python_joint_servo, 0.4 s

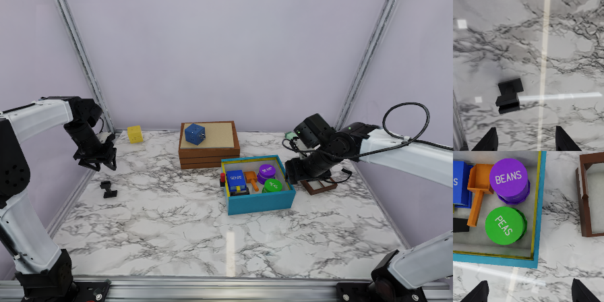R joints 35 81 66 -51 7 22, 283 -229 164, 41 13 -90, 21 -98 -4, 70. L joints 3 101 85 -69 4 2, 347 402 134, 11 -6 -99, 1 -100 7, 53. Camera -180 1 658, 76 -1 -64, 0 -100 1
right.servo_j([0.617, 1.413, 1.151, -0.883, 0.131, 0.385])
right.gripper.move(0.070)
left.servo_j([0.052, 1.764, 1.489, -1.197, 0.076, 0.036])
left.gripper.move(0.053)

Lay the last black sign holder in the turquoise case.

right.gripper.move(0.069)
left.servo_j([0.083, 1.806, 1.478, -1.222, 0.024, -0.065])
left.gripper.move(0.054)
